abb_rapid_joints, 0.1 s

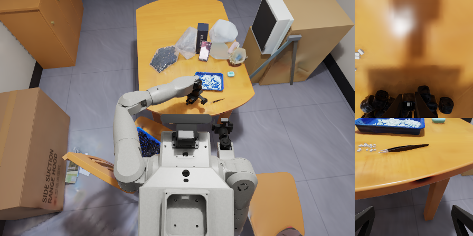R joints 31 -4 -3 126 -4 -25 -1, 454 -255 14, 94 -2 -33, -1 -100 3, 89. L joints 74 17 -91 -76 -11 16 81, 609 -67 24, -1 0 -100, -71 70 1, 14. Camera -171 19 1249, 46 2 -89, 3 -100 -1
T_ROB_R: MoveAbsJ [30.5,-4.4,-3.3,126.3,-3.6,-25.3,-0.9], vmax, fine, tool0;
T_ROB_R: g_MoveTo 89.3;
T_ROB_L: MoveAbsJ [73.8,17.3,-91.4,-76.3,-11.5,15.5,80.6], vmax, fine, tool0;
T_ROB_L: g_MoveTo 14.2;

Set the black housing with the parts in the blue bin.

T_ROB_R: g_MoveTo 89.2;
T_ROB_L: MoveAbsJ [75.2,20.6,-90.9,-82.4,-11.0,16.9,82.8], vmax, fine, tool0;
T_ROB_L: g_MoveTo 8.9;
